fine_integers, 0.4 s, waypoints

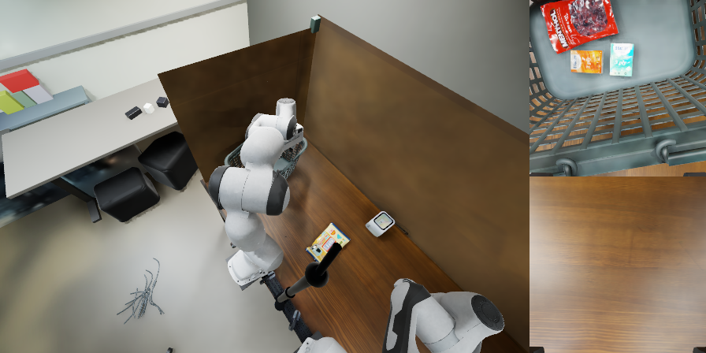R 333 -246 348, 1 -1 -100, 2 -100 1, 78. L 375 540 348, -6 -19 -98, 100 5 -7, 67. Camera -80 52 1201, 29 43 -85, 83 -56 0
33273,-24604,34780,31327,316,97,7800,37467,54042,34755,20864,22081,-2763,6664

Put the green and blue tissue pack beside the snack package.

33268,-24602,34775,31326,317,94,7800,36170,62056,32849,20775,21512,-2289,6867
